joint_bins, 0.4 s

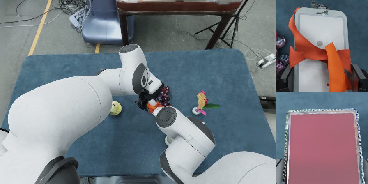R joints -5 -5 17 -160 -39 137 99, 326 -260 99, -8 -47 -88, -99 16 0, 82. L joints -22 27 -5 -111 -27 126 79, 485 -82 116, -31 -30 -90, -73 68 2, 54. Camera 226 -27 851, 40 1 -91, 2 -100 -1

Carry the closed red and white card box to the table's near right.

110 141 110 129 91 145 130 204 123 116 126 105 105 158 97 114
